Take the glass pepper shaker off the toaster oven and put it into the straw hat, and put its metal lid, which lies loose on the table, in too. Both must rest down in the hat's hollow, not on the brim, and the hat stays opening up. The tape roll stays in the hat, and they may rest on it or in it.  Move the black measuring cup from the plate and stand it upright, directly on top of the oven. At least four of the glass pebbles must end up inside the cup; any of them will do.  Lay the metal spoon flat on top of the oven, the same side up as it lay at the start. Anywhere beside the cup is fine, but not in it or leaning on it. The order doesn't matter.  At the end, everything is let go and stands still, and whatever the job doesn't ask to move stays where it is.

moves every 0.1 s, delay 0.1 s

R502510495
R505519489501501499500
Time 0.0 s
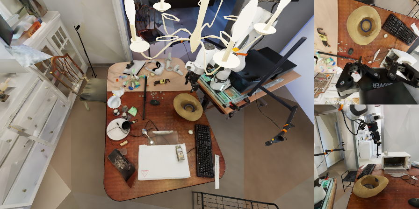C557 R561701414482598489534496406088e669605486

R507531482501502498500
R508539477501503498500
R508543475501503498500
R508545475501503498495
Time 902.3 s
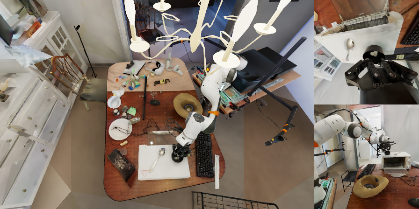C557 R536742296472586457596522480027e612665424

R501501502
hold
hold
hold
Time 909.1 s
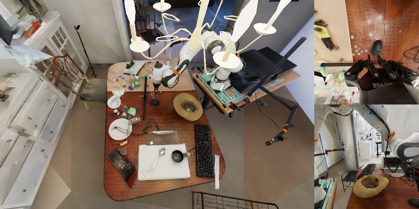C557 R497769460493600500500500400032e598637473

R475517517498508496500
R475519518498509495500
R473520522498510495500
R475517513498508496500
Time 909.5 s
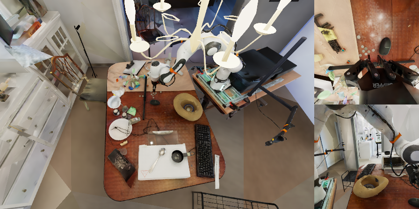C557 R494772471496600502491501400032e595641476

R477524508498506497500
R479528501498504498500
R481530497498503498500
R482529495498502498500
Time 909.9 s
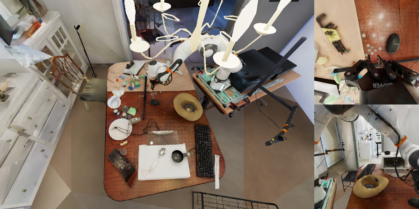C557 R491777479499600502485502401032e591646479

R482524493497502499500
R483521491497501499500
R484518489
R485517487
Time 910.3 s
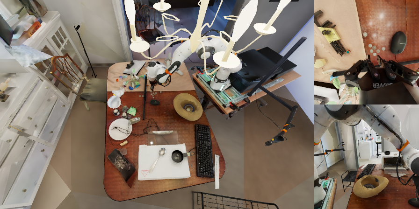C557 R490783481500600503483503402032e589651479

R486517486
R487517485
R487517485
R486515485
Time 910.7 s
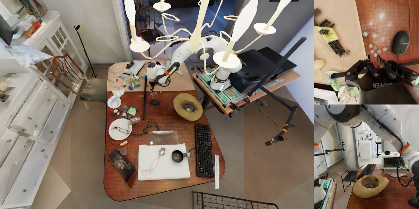C557 R490786482501600503483503402032e587653479

R486512485497500501500
R486510485497500501500
R486508485497500501500
R485507485497500501500
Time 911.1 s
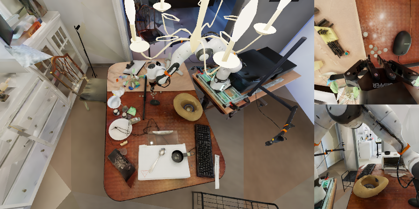C557 R490787482501600503483503402032e587654479

R486507485497500501500
R486506487
R488503490
R489498494
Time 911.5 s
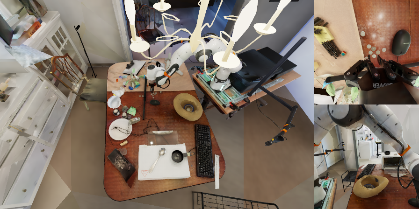C557 R489790479501600501482501402032e586657479

R493495497
R497494499
R500495500
R502497501
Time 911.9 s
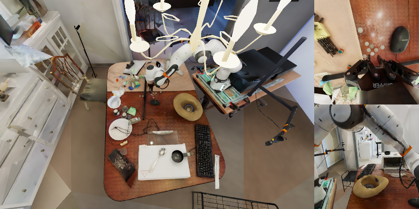C557 R486789478500600500482500402032e585659479

R503499501
R504499501
R503499501
R503499501
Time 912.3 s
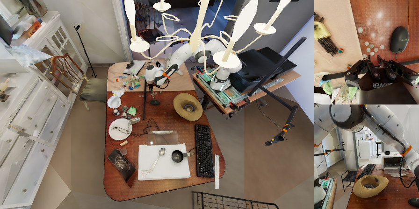C557 R486789478500600500483500402032e585659479

R503499501
R503499501
R503499501
R503499501
R502498501
R501498501
R501498501
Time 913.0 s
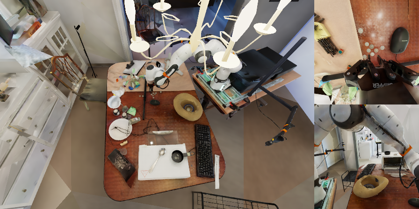C557 R486790478501600500483500401032e585659479

R500498501
hold
hold
hold
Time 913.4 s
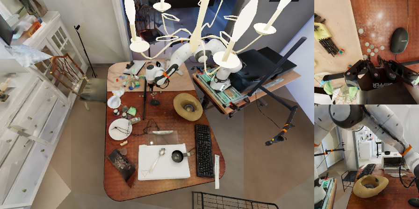C557 R487789478501600500483500401032e585658479

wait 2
R499509499
R498516499
R498521498
R496521498
R495521498
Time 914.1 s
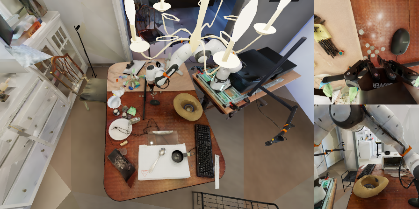C557 R488791478501600500483501402032e585659479

R493519497
R492518497
R491517497
R490517496
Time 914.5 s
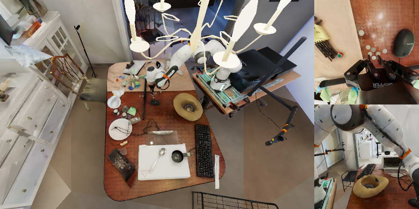C557 R489795478502600501483501402032e585661479

R489517496
R488515496
R488512496
R489510496
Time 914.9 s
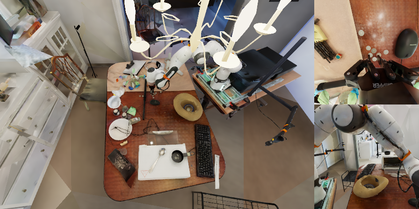C557 R489797479502600501483501402032e584662479

R489508496
R490508496
R491508496
R494508497
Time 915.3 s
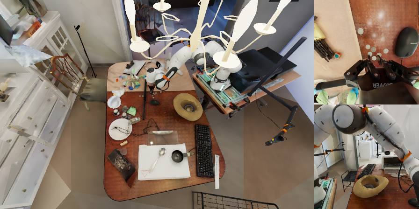C557 R487798478501600501483501401032e584663479

R497507498
R500507499
R503507500
R504507500
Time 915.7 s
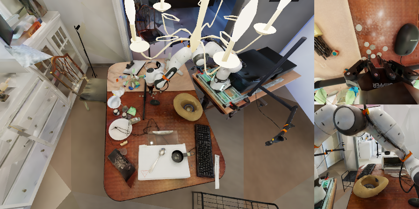C557 R485798477499600500483500401032e583665478

R505507500
R505507500
R505507500
R505507500
R505507500
R505506500
R506496500
R506486500
R506476500
R506467500
R507468500
R509472501
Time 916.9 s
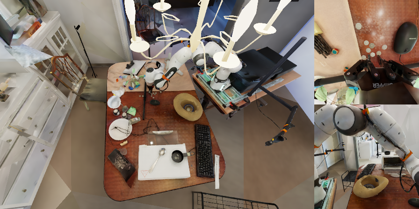C557 R484796477498600500483500401032e583665478

R512478501
R514483501
R515486502
R515486502
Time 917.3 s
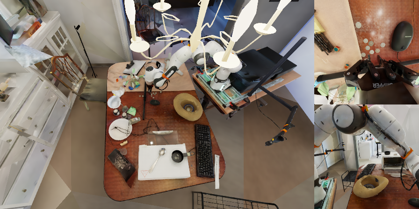C557 R483793477498600500483500401032e584663479

R513486502
R511488501
R508493501
R505498501
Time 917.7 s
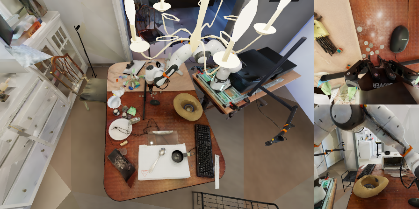C557 R486789477500600500483500401032e585659479

R502502501
R499504501
R497504501
R495503500
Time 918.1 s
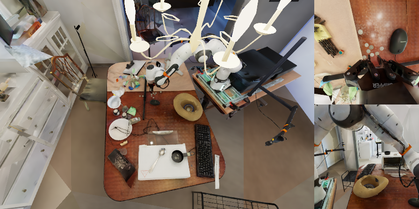C557 R487789477501600500483500402032e586657479

R495502500
R495502501
R495502501
R495502501
R495502501
R495503500501504501500
R496503500501507501500
R497504498501514501500
R499503496500518501500
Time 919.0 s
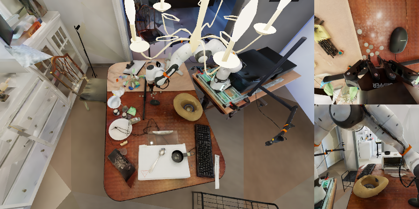C557 R487789477501600500477501403032e585658478

R499503494500522500500
R499503492499525500500
R499503492499527500500
R500503491499527500500
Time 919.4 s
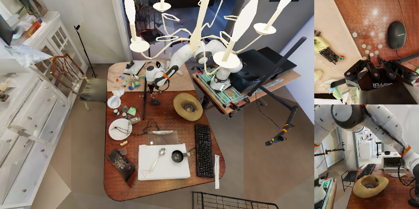C557 R487790476500600501459501409032e585659476

R500503492499527500500
R501503492499527500500
R500504492499527500500
R500504492498527500500
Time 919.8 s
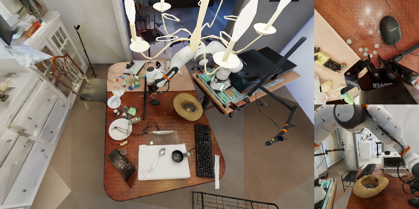C557 R487791474500600502437502422032e586659473

R500505493498527500500
R500505493498526500500
R500510494499521500500
R500513494499515500500
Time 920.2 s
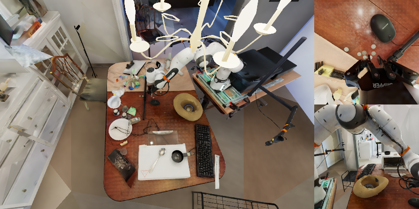C557 R487792473500600501420501441032e586660471

R500513495499510500500
R499513496499506501500
R499512498498504501500
R499511498498503501500
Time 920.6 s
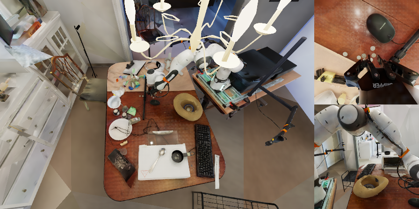C557 R487795472501600502415501448032e585663469

R499511498498503500500
R498511498
R498510498
R498507498
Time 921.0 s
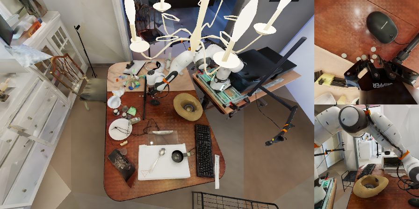C557 R487798472501600502414502448032e585665469

R498505498
R498502498
R498501498498502501500
R498501498498502500500
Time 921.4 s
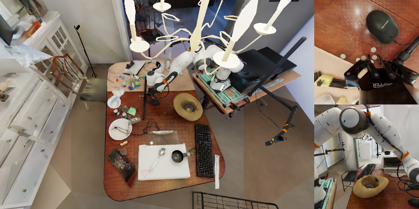C557 R487799472501600502414502448032e584666469

R499501498
hold
hold
hold
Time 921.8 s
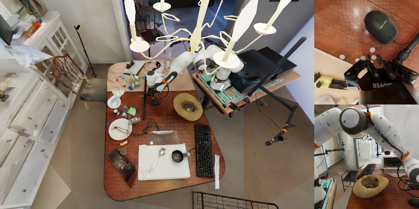C557 R487799471500600501414501450032e584666469

hold
hold
hold
R501500501500500500469
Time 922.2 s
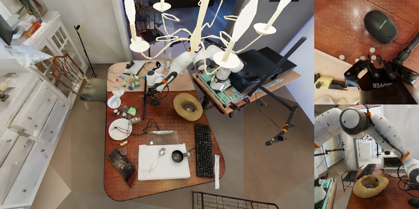C557 R487800471500600501413500450032e584666469

R501500500500500500469
R501500500500500500472
R502500500500500500482
R502500500500500500483
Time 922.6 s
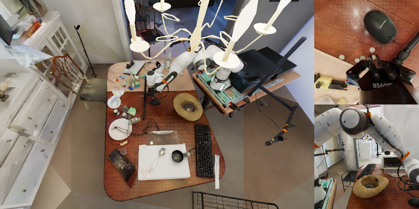C557 R487800471500600500413500450018e584666469

R502500500500500500483
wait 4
R502488500500497501490
R502476500499494502490
R504455491499489504490
R507437483499486505490
R513437471499485506490
R519446461499485505490
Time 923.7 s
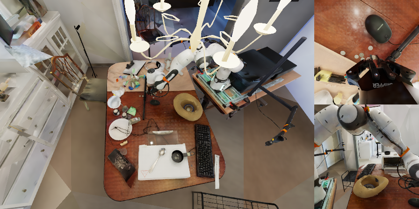C557 R485791469497600499418497443018e586660469

R523458457500486505490
R521473468501489504490
R520479469501489504490
R519482468501488505490
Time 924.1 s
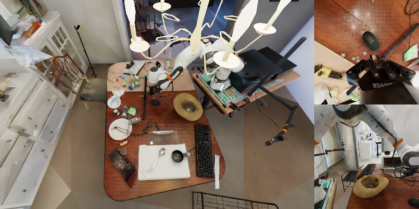C557 R489779457493600497425493434018e592649465

R519480464501487505490
R516481470501489505490
R516479467501489505490
R516478466500488505490
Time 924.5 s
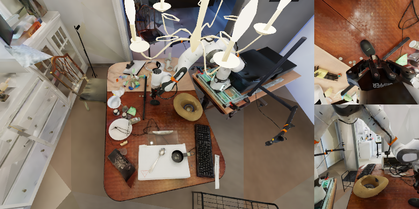C557 R494776446490599496433490427018e596644462

R517478462500487506490
R514480469500489505490
R515480468501489505490
R515479466501489505490
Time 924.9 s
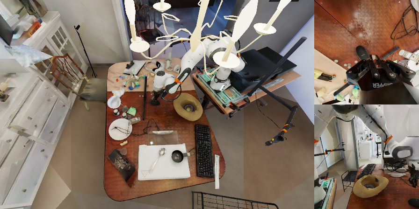C557 R497772435487599493441487421018e599640460

R516478461501488506490
R513480468500489505490
R514480467500489506490
R514479466500488506490
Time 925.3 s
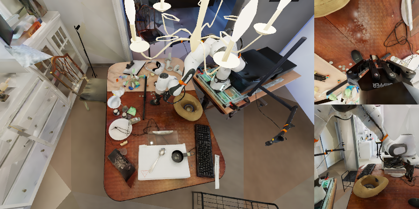C557 R501769424484598491449484416018e603637457

R515478463501488506490
R513480468501489505490
R513480466500489506490
R513479465500489506490
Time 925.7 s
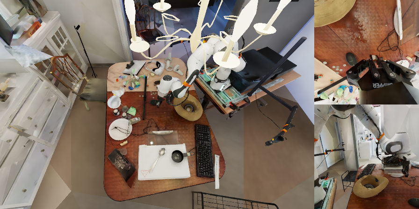C557 R505765413482598489458482411018e606635455

R514478462500488506490
R512481469500489506490
R513480467500489506490
R513480465500488506490
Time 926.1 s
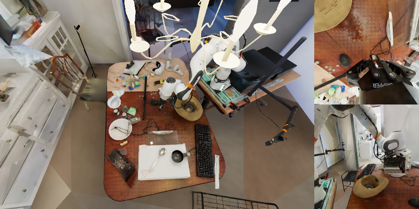C557 R508761402479597486467480408018e609633453

R514478461500488506490
R512480467500490506490
R512480466500489506490
R512479464500488506490
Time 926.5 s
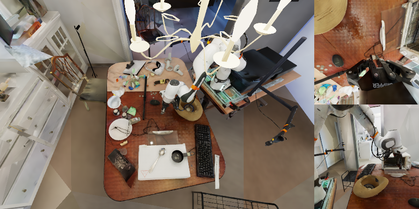C557 R512758391477596484477478405018e611632451

R513479461500487506490
R510481467500490506490
R509480465500490506490
R508479462500489507490
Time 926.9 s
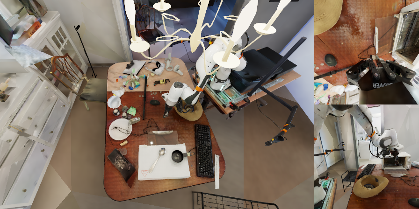C557 R517754381476595481487477403018e614631449

R509477457499488507490
R506480463499489506490
R507480462499489506490
R507479461500488506490
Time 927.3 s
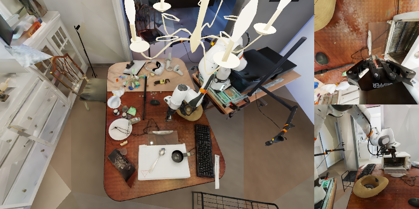C557 R521750370474594478497476403018e616631446

R508478456500488507490
R506481462500490506490
R507482461500489506490
R507483459500489506490
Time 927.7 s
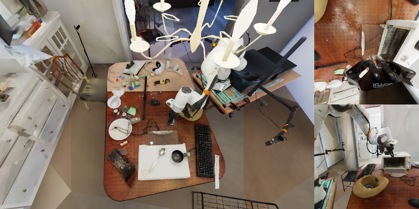C557 R525746359472593474508475403018e618631444

R507482455500488506490
R504485461500490505490
R505486460500489505490
R505487458500488506490
